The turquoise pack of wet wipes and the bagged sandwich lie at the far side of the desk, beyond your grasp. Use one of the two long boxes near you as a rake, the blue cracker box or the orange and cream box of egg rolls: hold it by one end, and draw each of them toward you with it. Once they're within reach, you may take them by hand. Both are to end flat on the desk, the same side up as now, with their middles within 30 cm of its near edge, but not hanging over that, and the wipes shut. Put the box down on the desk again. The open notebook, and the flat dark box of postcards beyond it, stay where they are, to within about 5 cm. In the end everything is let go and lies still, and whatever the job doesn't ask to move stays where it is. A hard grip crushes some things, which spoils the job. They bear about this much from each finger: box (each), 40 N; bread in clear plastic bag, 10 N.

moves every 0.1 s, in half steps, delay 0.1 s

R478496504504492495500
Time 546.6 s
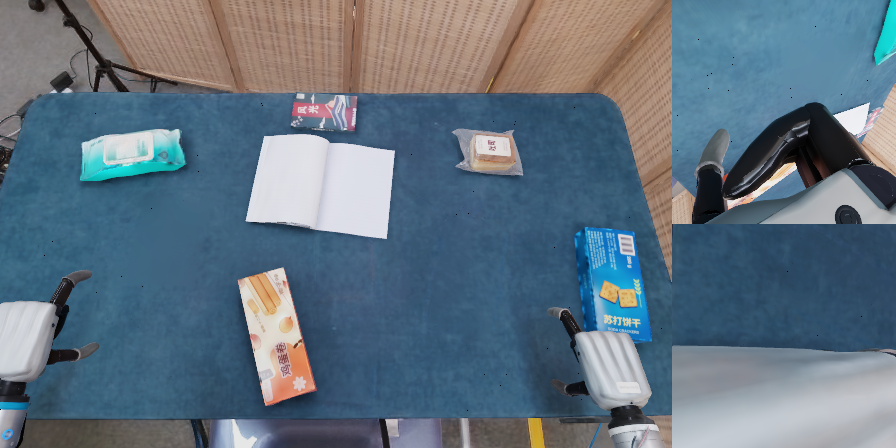C568 R593679266455585527494467594103e613592197 L402668279543578545499450587105e377598200

R455492505507484493500
R431488507509478491500
R429488507512476489500
R437488505510480493500
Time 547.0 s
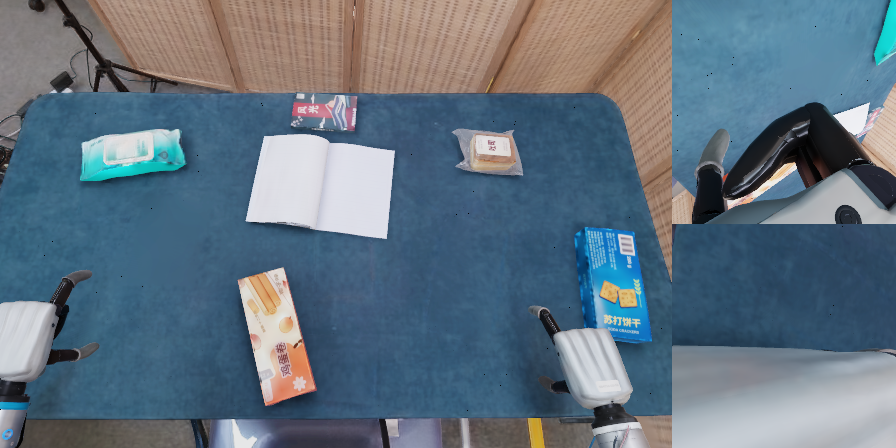C568 R584677267458587526481463591103e613593198 L402668279543578545499450587105e377598200

R438490503509480491500
R432490504509476489500
R436492504509478491500
R437492501509480491500
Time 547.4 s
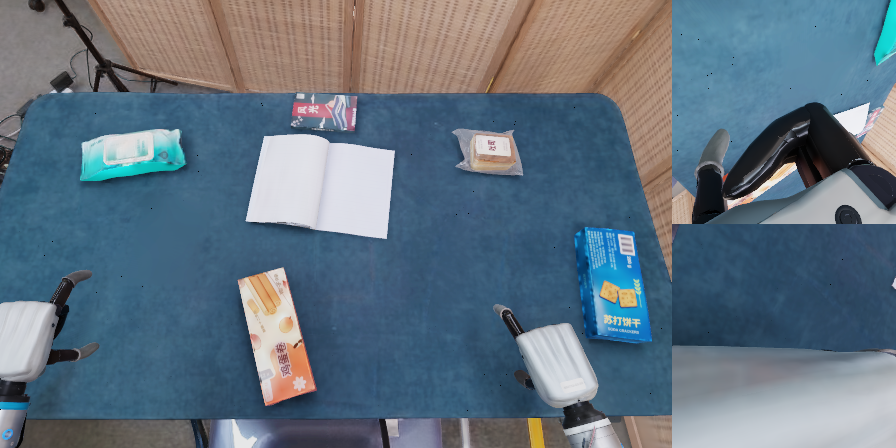C568 R571675268461588526464459584103e612596201 L402668279543578545499450587105e377598200

R430492498510478490500
R436492499510478493500
R437494498509478491500
R432494497511476487500
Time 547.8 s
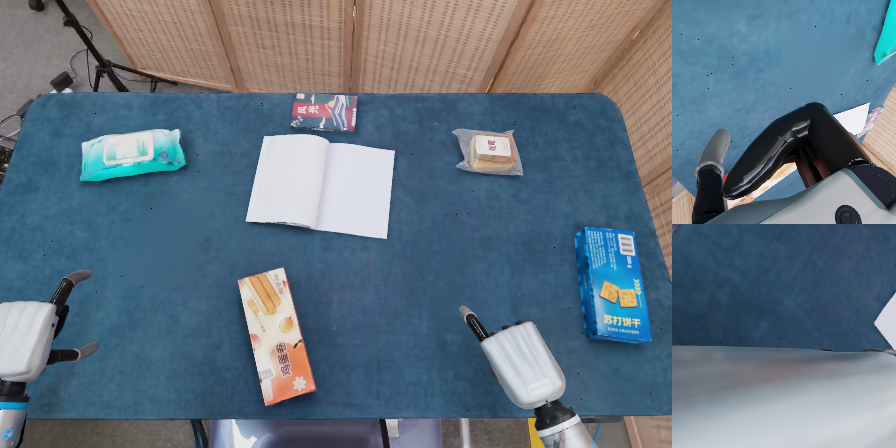C568 R559673269464589527448457574103e611599204 L402668279543578545499450587105e377598200

R438494495507480493500
R438496495509480491500
R430496496511476487500
R438496493507480493500
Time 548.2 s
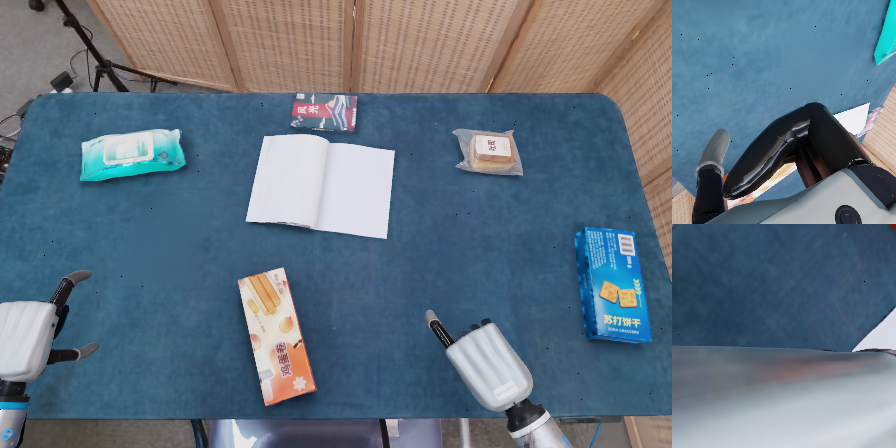C568 R546672268468590529434457562103e610601208 L402668279543578545499450587105e377598200

R441496493509480491500
R433498492511476487500
R439498490509480491500
R441500490509480491500
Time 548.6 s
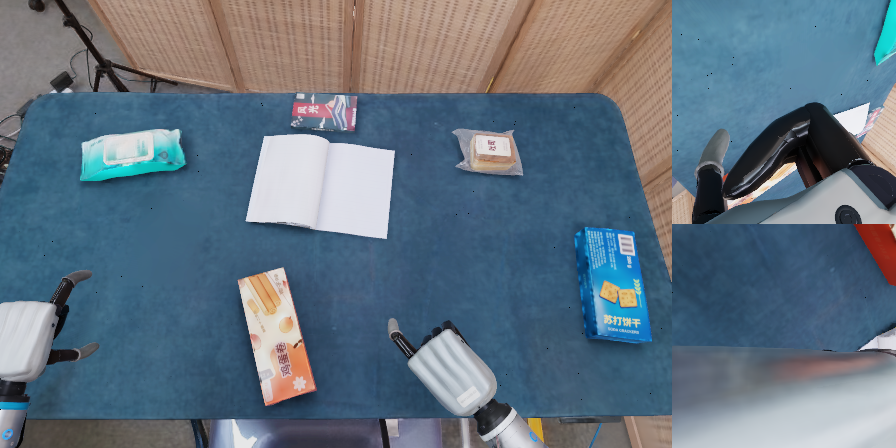C568 R534672267471591530422459548103e608604212 L402668279543578545499450587105e377598200

R433500489511476487500
R443498489509480491500
R443500486507480493500
R435504485511476487500
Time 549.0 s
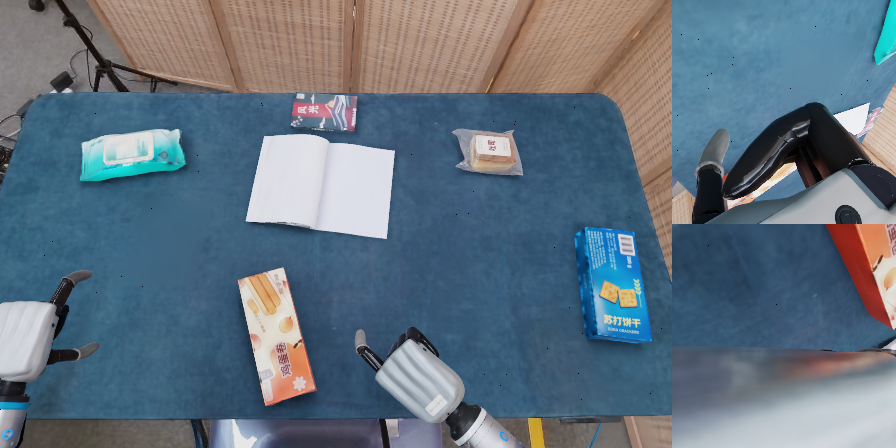C568 R523672265474591533413463533103e605606217 L402668279543578545499450587105e377598200

R443502486509480491500
R445504485509480491500
R437506484512476486500
R448504486510480490500
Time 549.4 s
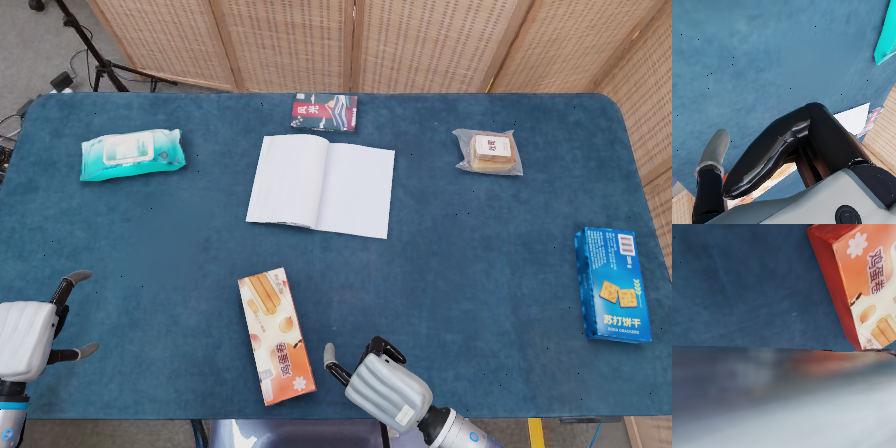C568 R511673262477590536406470516103e601608222 L402668279543578545499450587105e377598200

R450506484507480490500
R439512480511476485500
R452508481507482490500
R455512478507482490500
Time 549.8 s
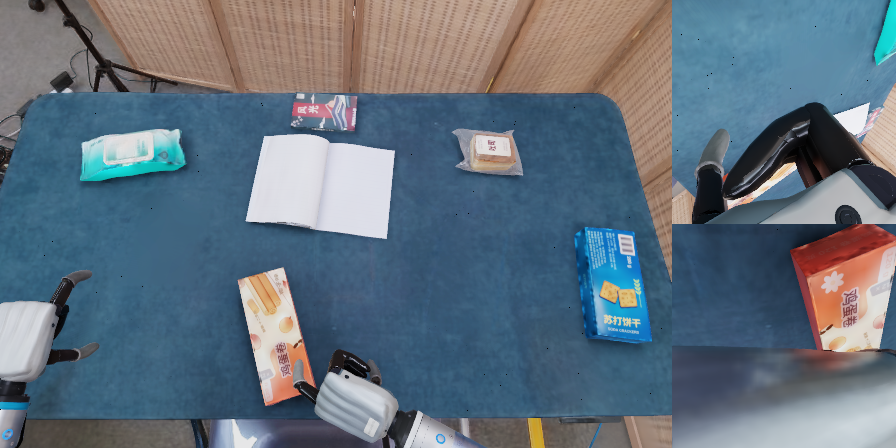C568 R500675259480590539402478499103e597610228 L402668279543578545499450587105e377598200

R448520476514478485500
R455518475509482489500
R466518480506486491500
R469518480507488490500
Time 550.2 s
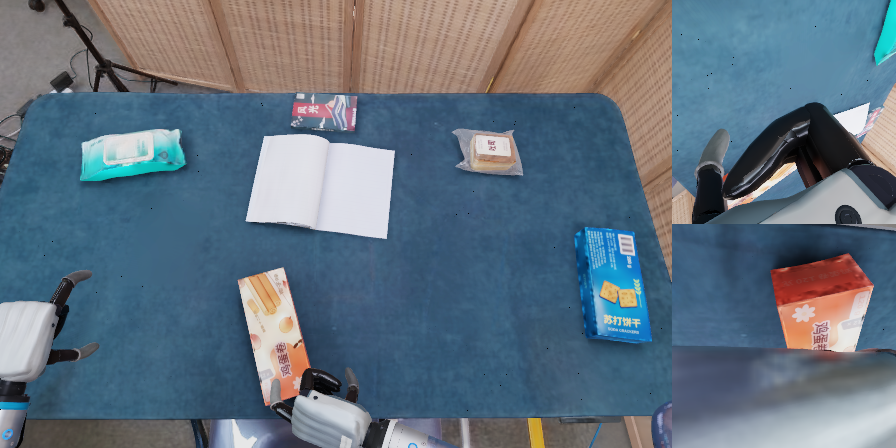C568 R491678254482588543402487485103e592613231 L402668279543578545499450587105e377598200

R470518479506488491500
R476516483503490493500
R480512490504492495500
R486510490504494495500
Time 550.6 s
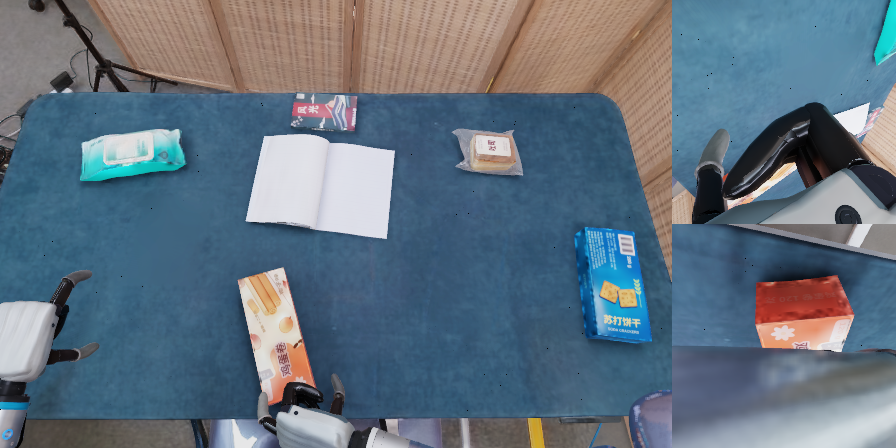C568 R486681250484587546403494477103e589615233 L402668279543578545499450587105e377598200

R487508492504494495500
R489508491
R490506493500496497500
R491508494502496496500
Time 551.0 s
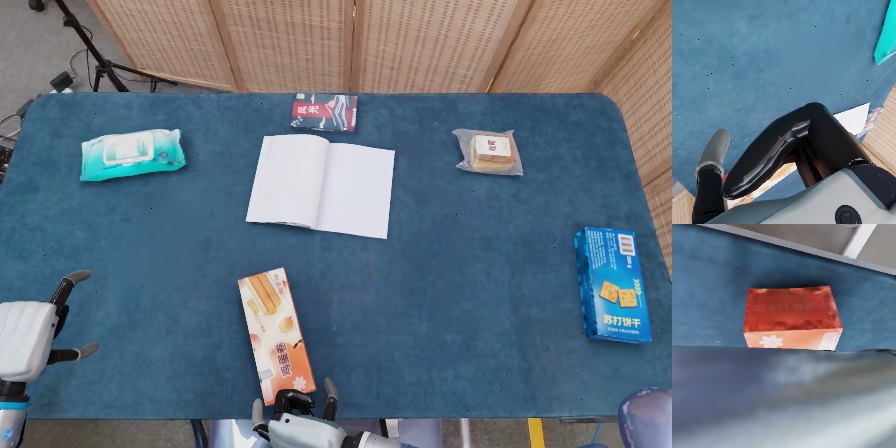C568 R484683248485587547404497473103e587617233 L402668279543578545499450587105e377598200

R491506494502496496500
R492504496
R494502499
hold
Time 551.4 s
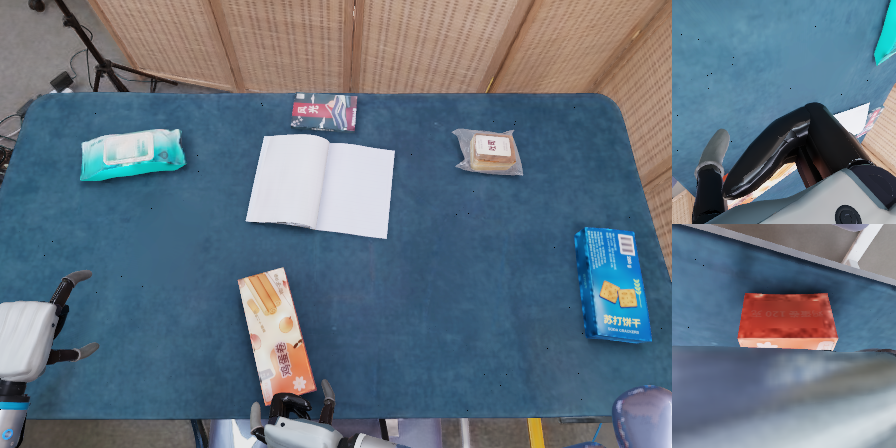C568 R483684247486587547404500471103e586617234 L402668279543578545499450587105e377598200

hold
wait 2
R497508502
R496516505
R496524508
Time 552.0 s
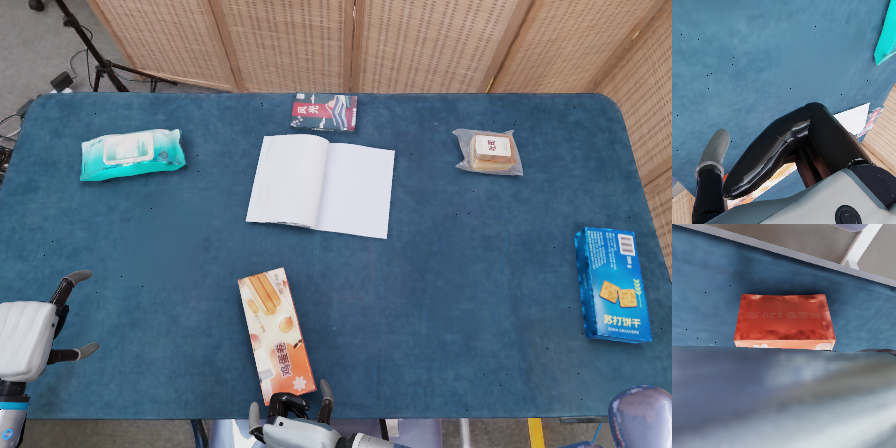C568 R482685248486587547404500471103e585618234 L402668279543578545499450587105e377598200

R496526508
R496522505
R496516505
R498514504
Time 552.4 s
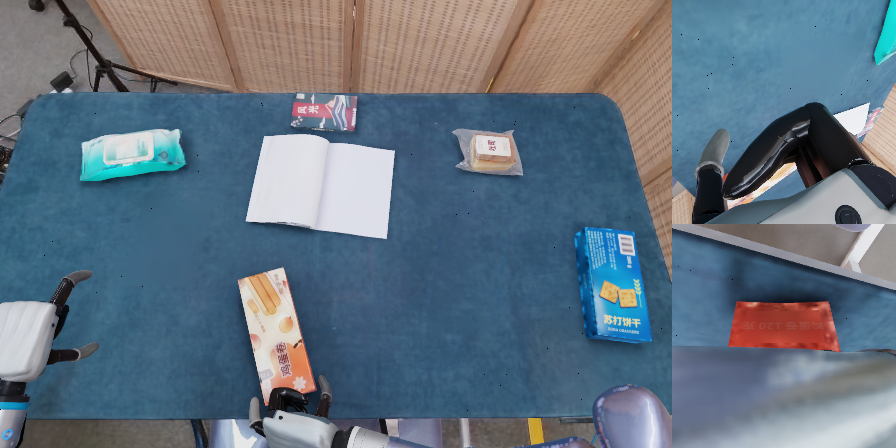C568 R481690250486587547404500471103e583620234 L402668279543578545499450587105e377598200

R498508501
R499508498
R498510501
R500512503
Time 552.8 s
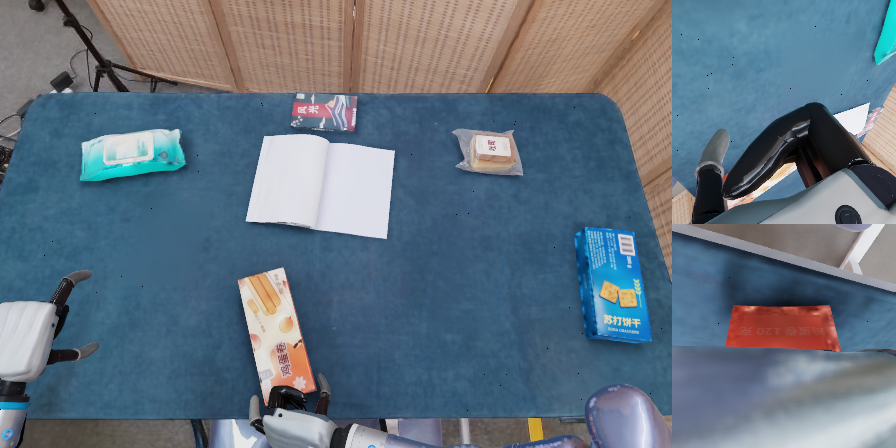C568 R481692250486587547404500471103e581621235 L402668279543578545499450587105e377598200

R498508501
R500506500
R500506500
R500504500500500500460
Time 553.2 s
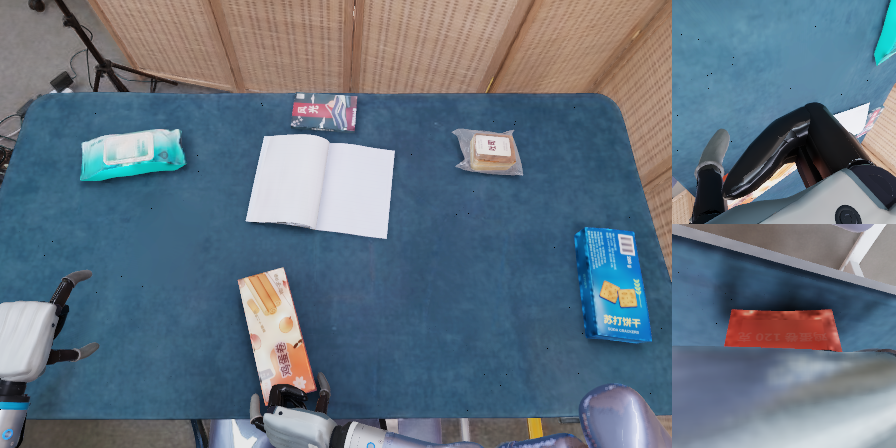C568 R481694251486587547404500471103e580622235 L402668279543578545499450587105e377598200

R499500498500498500460
R499500498500498500460
R502500499503500500460
R503500500503500500460
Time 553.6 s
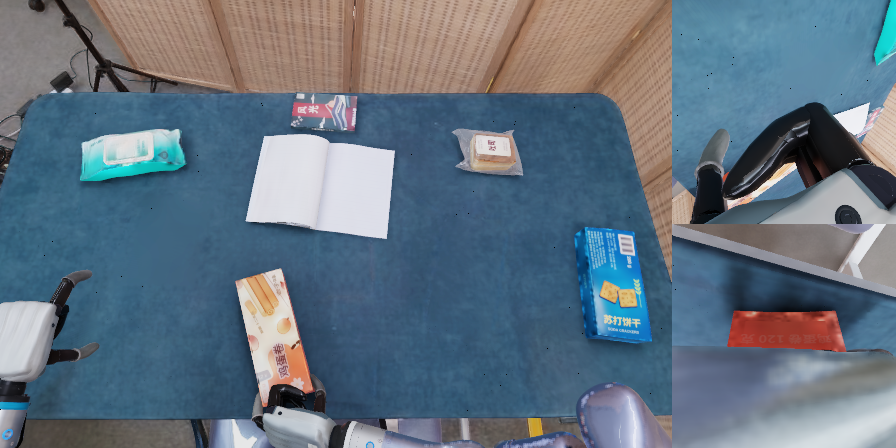C568 R481694251485587547404500471081e580622235 L402668279543578545499450587105e377598200

hold
hold
hold
hold
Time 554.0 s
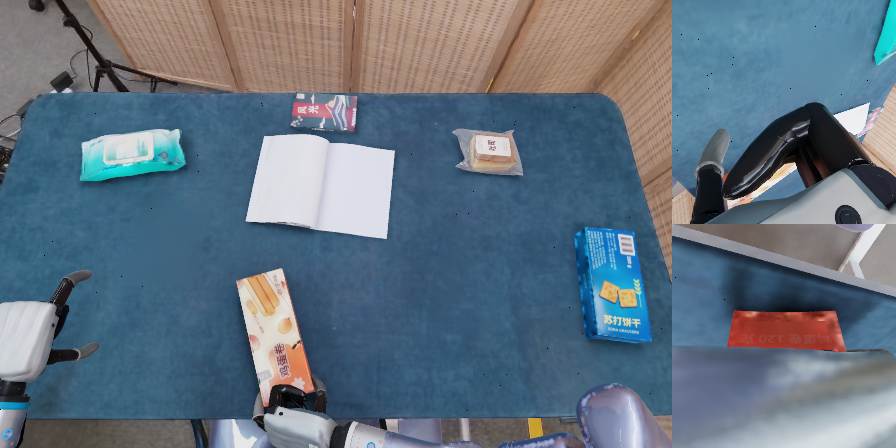C568 R481694251485587548404500471081e580622235 L402668279543578545499450587105e377598200

R508482519499506506490
R517462537498512511490
R527440562500518520490
R532428573497522524490
R541428581499522526490
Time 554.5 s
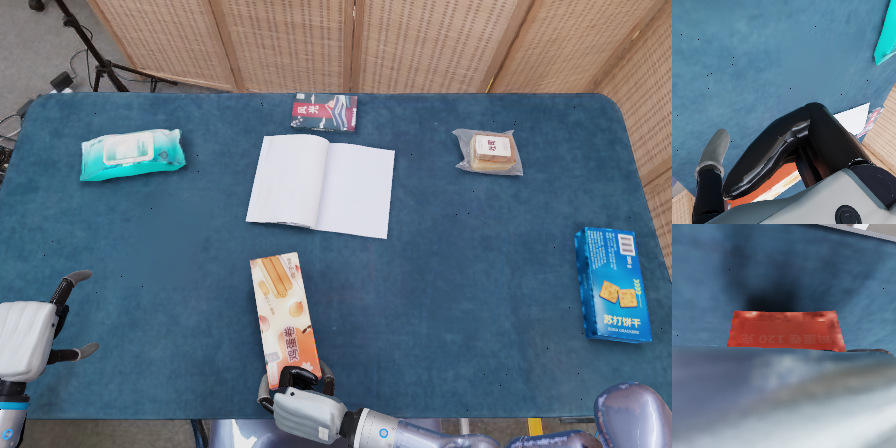C568 R485686259481586547403490480081e584618235 L402668279543578545499450587105e377598200

R543430580497522527490
R548434584497524524490
R551438584496524522490
R548450574497520520490
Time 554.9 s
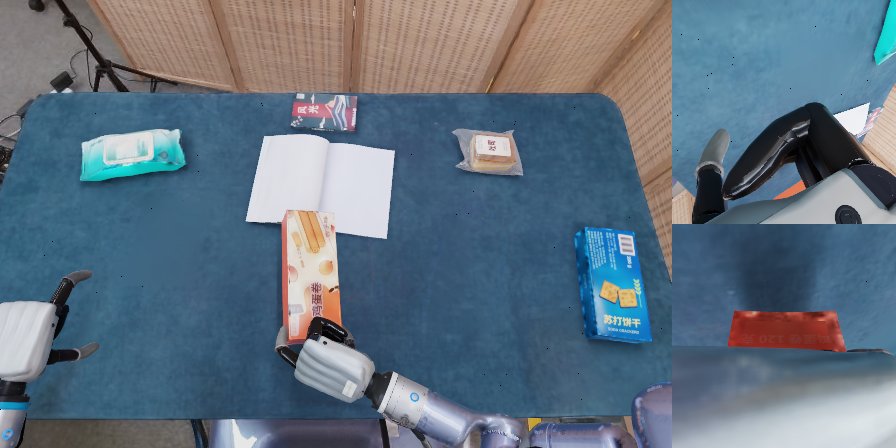C568 R494673275473584547404471497081e589613235 L402668279543578545499450587105e377598200

R540460563497518517490
R536464558496516515490
R523476535500510510490
R527476537501512509490
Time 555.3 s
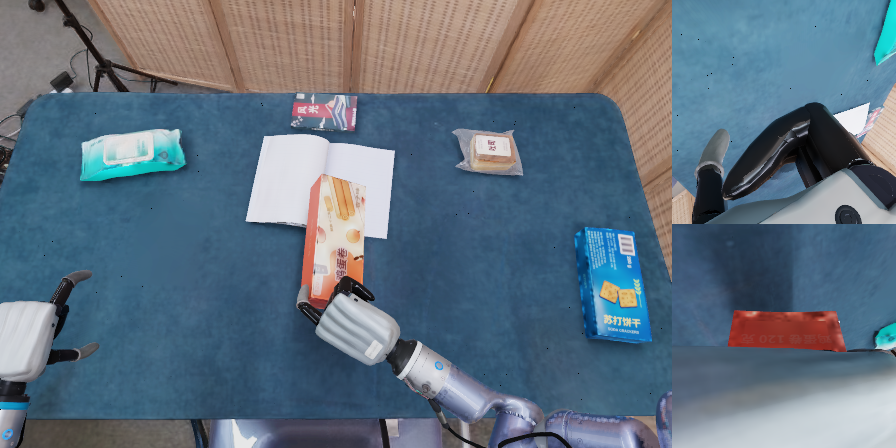C568 R501666287469582548408461509081e591609234 L402668279543578545499450587105e377598200

R533474546495514513490
R542466559494518516490
R527476537499510508490
R526478536499510508490
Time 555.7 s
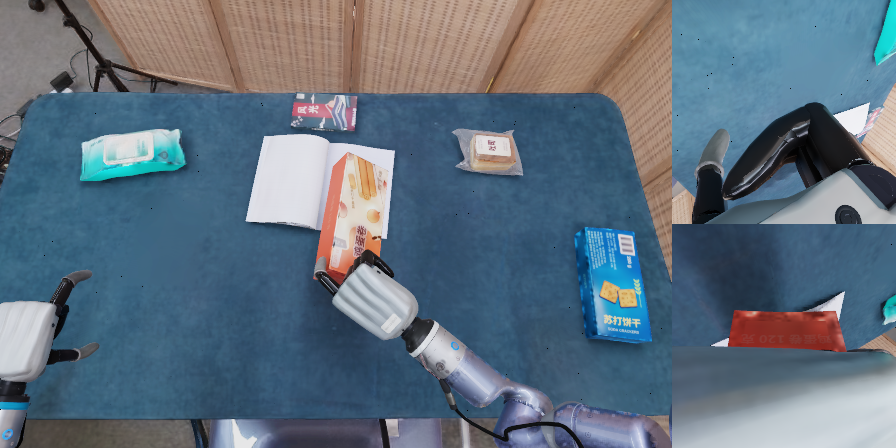C568 R507661295466581548413453518081e593608233 L402668279543578545499450587105e377598200

R534474547497514512490
R545466559496518515490
R528480536497512510490
R528480536499512508490
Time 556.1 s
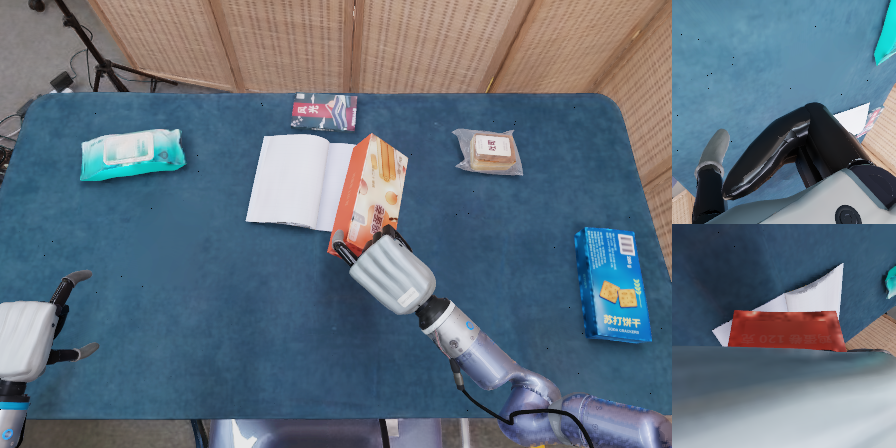C568 R513657303464580548419447527081e594606233 L402668279543578545499450587105e377598200

R537478545495514513490
R549470558496518515490
R531480537499512508490
R527482535497510510490
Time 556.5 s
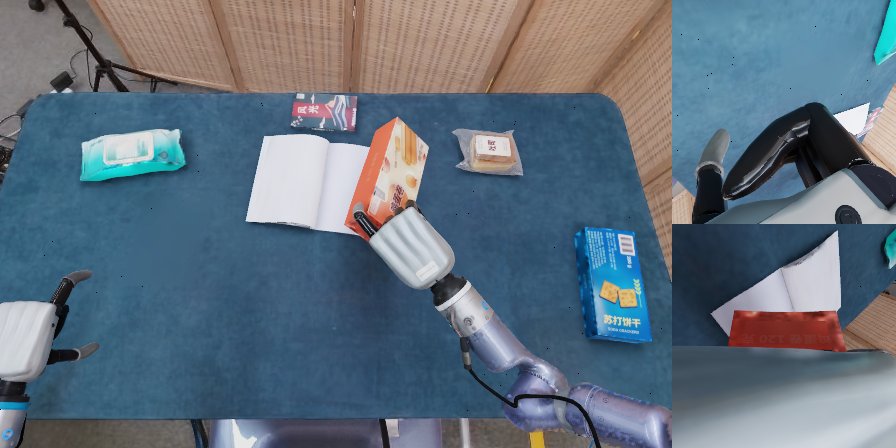C568 R520653312462578549427442536081e594605233 L402668279543578545499450587105e377598200

R537480545495514513490
R549472558495518513490
R527482535499510508490
R529482533499512508490
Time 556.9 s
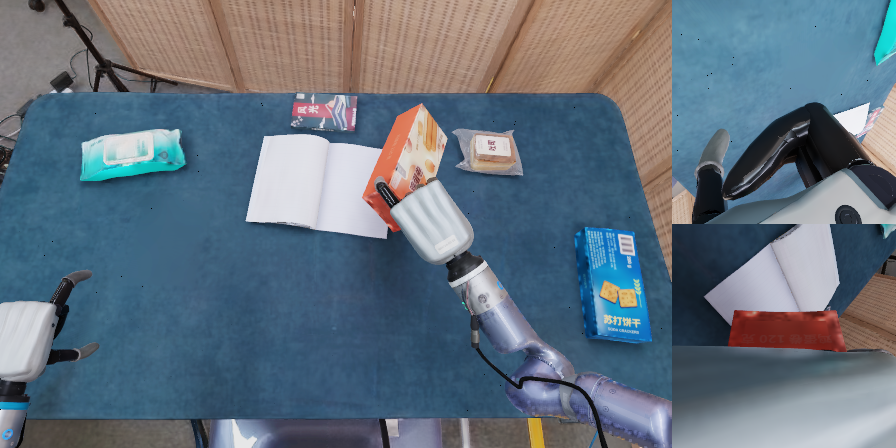C568 R527649320460577550436438545081e595604233 L402668279543578545499450587105e377598200

R537480545495514513490
R548476557494518516490
R530484535499512508490
R529486533497510510490
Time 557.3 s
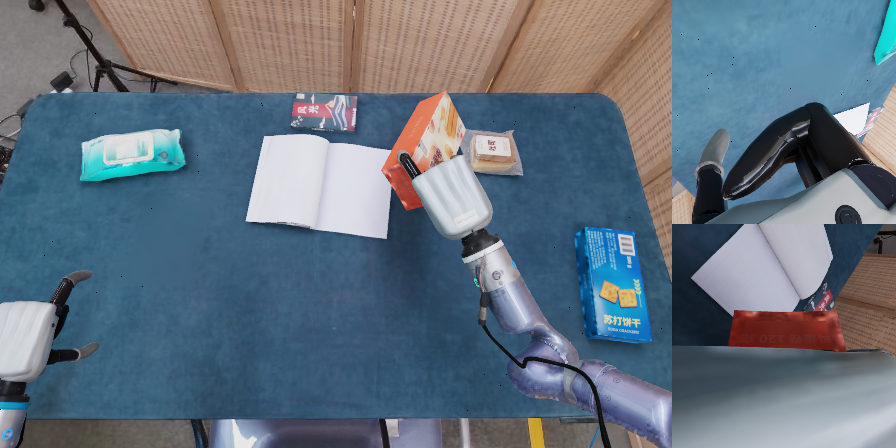C568 R534646329459575551446434552081e594603234 L402668279543578545499450587105e377598200

R537484545493514515490
R550478556494518516490
R529484533497510510490
R530486532497512510490
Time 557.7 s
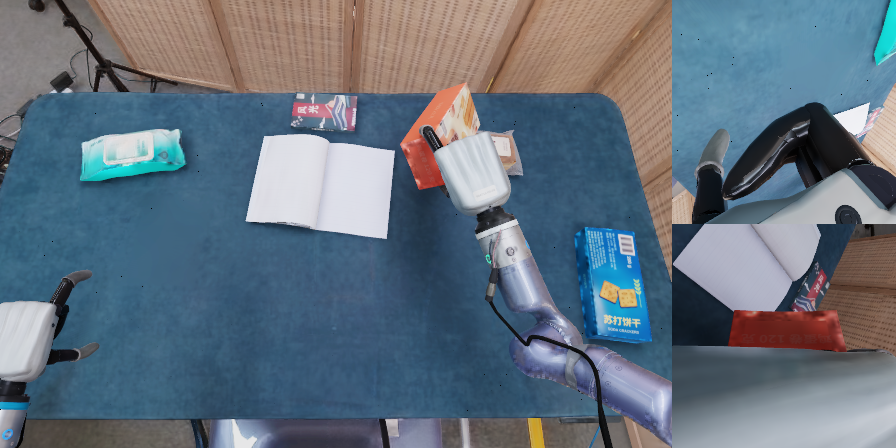C568 R542644337456573552457432560081e593603235 L402668279543578545499450587105e377598200

R540486545493516515490
R551482554493518517490
R549484551493518517490
R549486551493518517490
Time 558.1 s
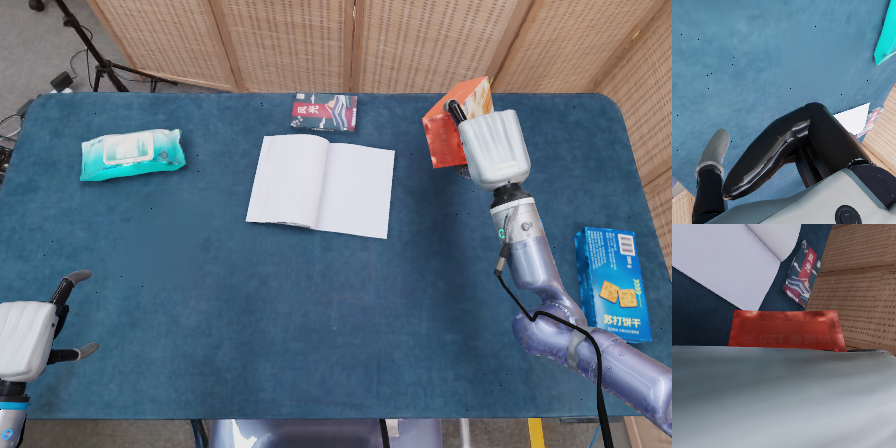C568 R550641346455572553471432567081e592602237 L402668279543578545499450587105e377598200

R544488547493516517490
R544492547491518519490
R545494549490520520490
R537496542493516517490
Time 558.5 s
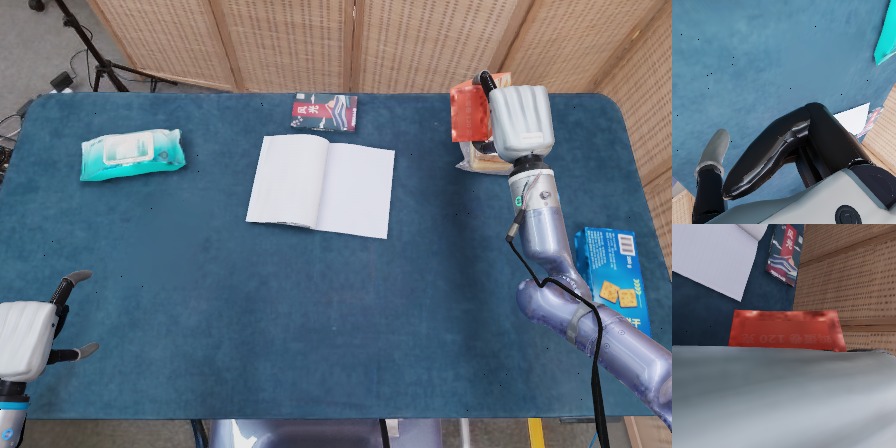C568 R560640356453569555488433574081e589602239 L402668279543578545499450587105e377598200

R530498535492514516490
R527502530492512513490
R524498527495510513490
R521502522495508511490
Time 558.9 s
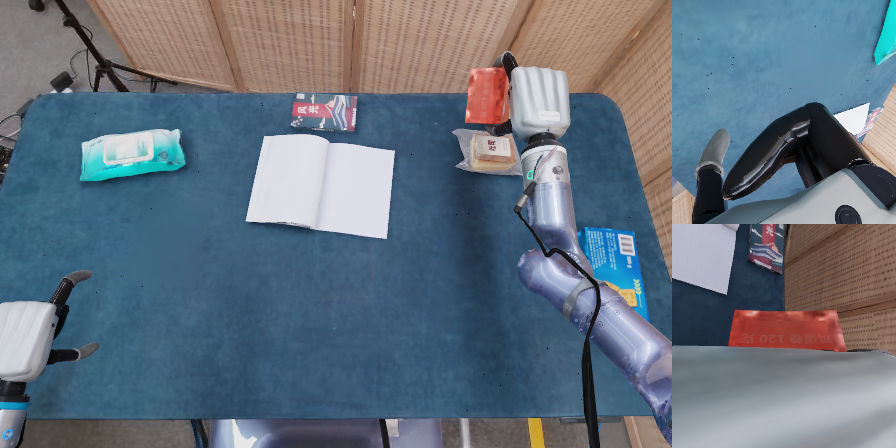C568 R567639363452567556503437578081e585601242 L402668279543578545499450587105e377598200

R516500518496508508490
R507500510498504504490
R506500508499504506490
R509502509496504505490
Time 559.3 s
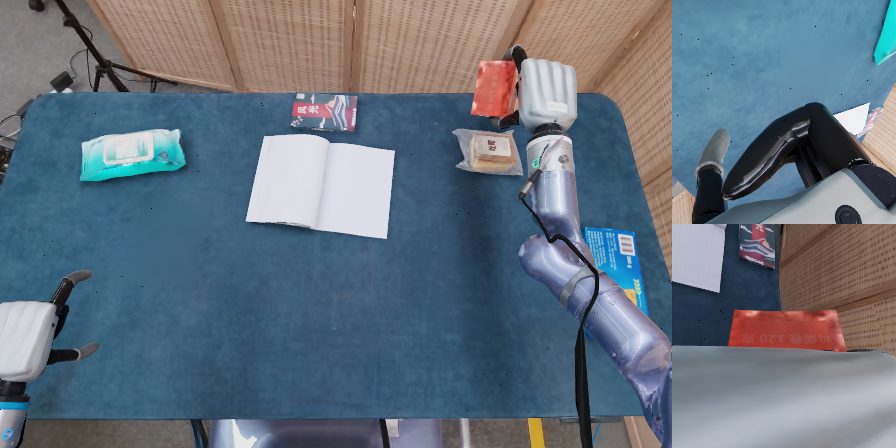C568 R570640366451567557509439579081e583602244 L402668279543578545499450587105e377598200

R509500509496504505490
R507498510498504504490
R510496510499504506490
R507500510499504506490
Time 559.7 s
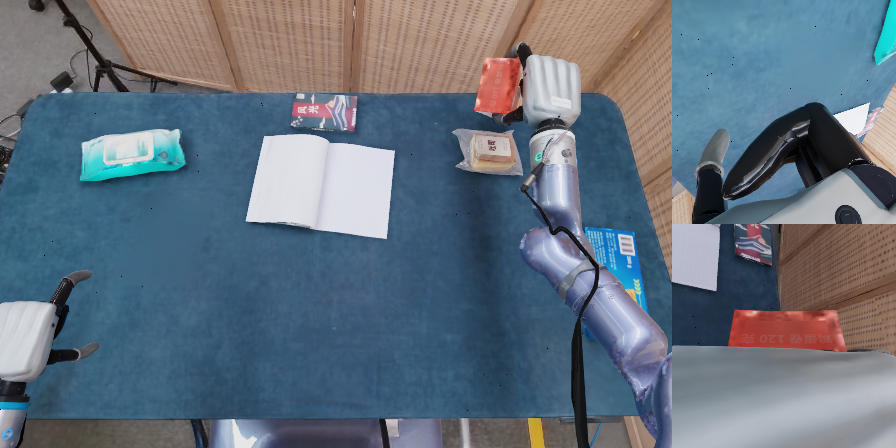C568 R572640368451566557513441580081e581602245 L402668279543578545499450587105e377598200

R505500507
hold
hold
hold
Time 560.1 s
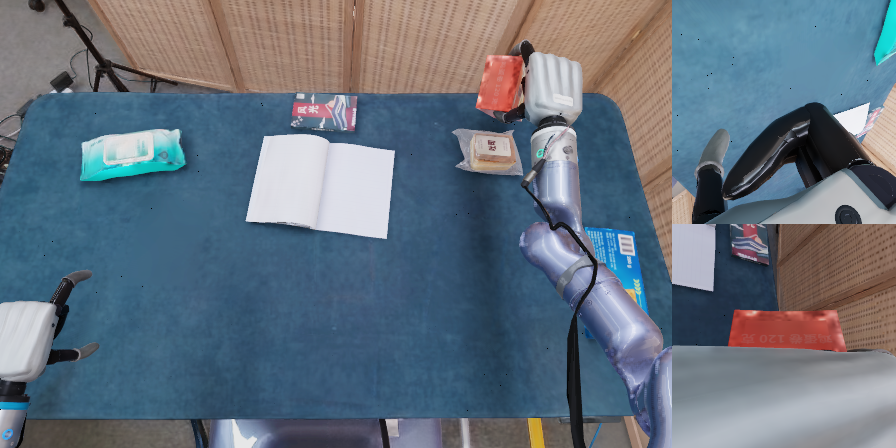C568 R573640369451566557515442580081e580602246 L402668279543578545499450587105e377598200

hold
R500516503500500503490
R498532504502500506490
R496542501
R496542498
R500530500
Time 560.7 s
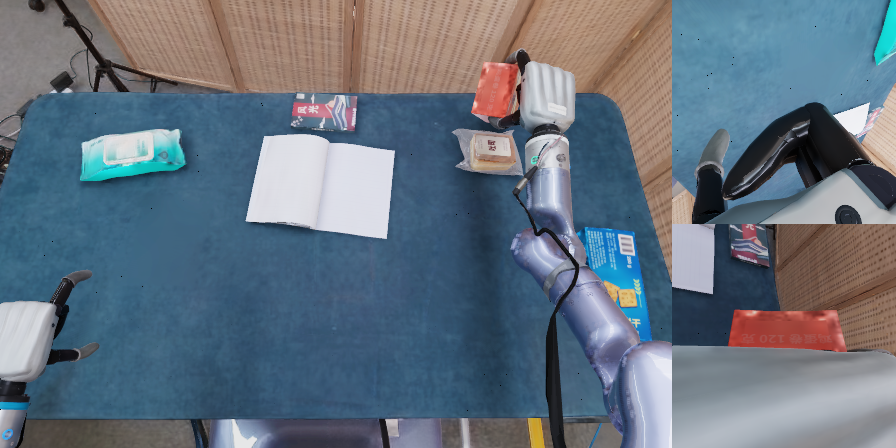C568 R573646369448563558517442579081e576607246 L402668279543578545499450587105e377598200

R500522500
R496510491
R493504480
R498496467500498503490
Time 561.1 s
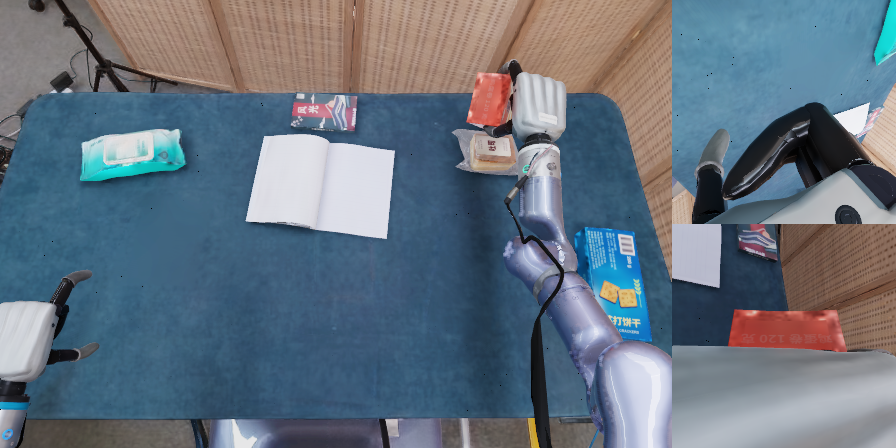C568 R572650368450565557515442580081e575609245 L402668279543578545499450587105e377598200

R504496458501496502490
R502496452
R497498448
R502498486
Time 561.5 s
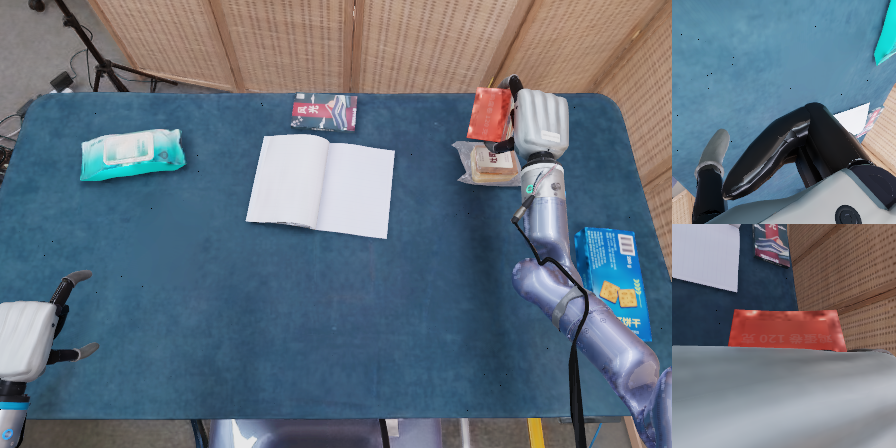C568 R570650359449565556513441580081e584607241 L402668279543578545499450587105e377598200

R510498525
R506506523
R493518505
R495518486
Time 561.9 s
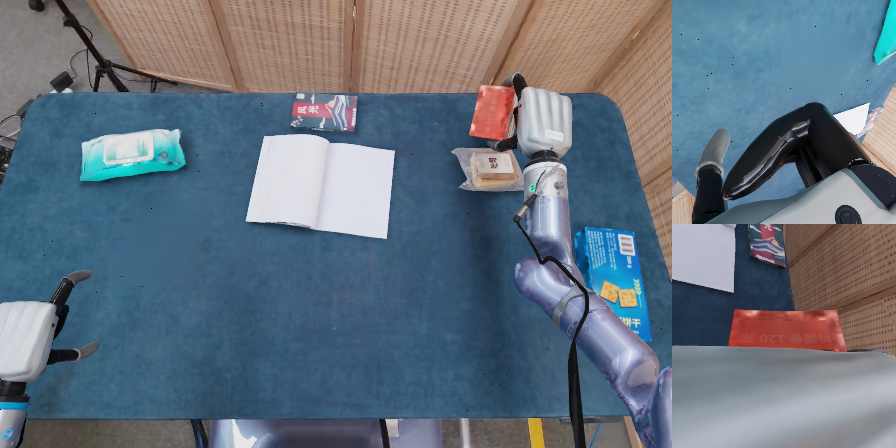C568 R572650361448564557515441579081e584608241 L402668279543578545499450587105e377598200

R495506476
R496498464
R496496454
R494496440
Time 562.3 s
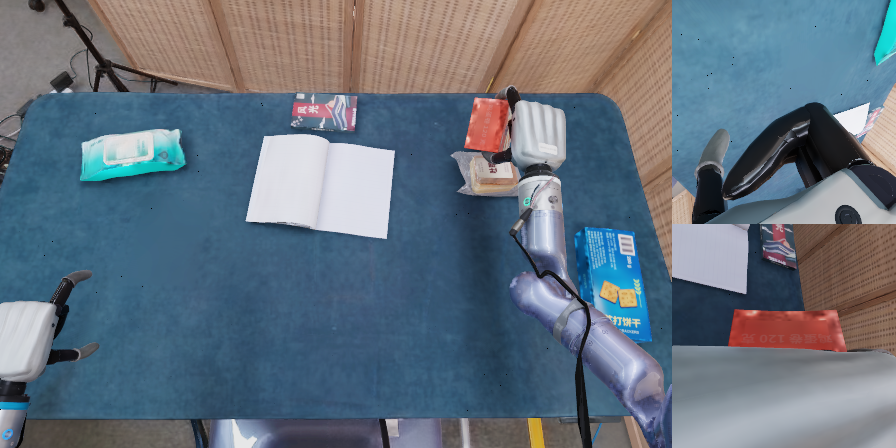C568 R570652355449565556513441580081e588608238 L402668279543578545499450587105e377598200

R491498433
R497500458
R497500458
R493498439
